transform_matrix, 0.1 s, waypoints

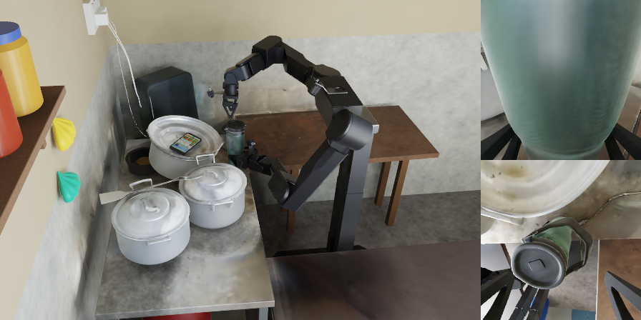R 393 -291 254, 2 17 -99, -11 -98 -17, 100. L 373 -246 58, 71 -71 -4, -71 -71 1, 80. Camera 525 1575 1268, -8 -82 -56, -100 9 0
right matrix: 0.993 -0.113 0.023 0.393 -0.115 -0.979 0.169 -0.291 0.004 -0.171 -0.985 0.254; gripper: 0.100
left matrix: 0.030 -0.708 0.706 0.373 -0.023 -0.707 -0.707 -0.246 0.999 0.005 -0.037 0.058; gripper: 0.080

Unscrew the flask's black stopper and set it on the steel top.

right matrix: 0.981 -0.194 0.015 0.383 -0.194 -0.980 0.041 -0.263 0.006 -0.043 -0.999 0.253
left matrix: 0.029 -0.704 0.710 0.373 -0.022 -0.710 -0.704 -0.246 0.999 0.004 -0.036 0.058; gripper: 0.060
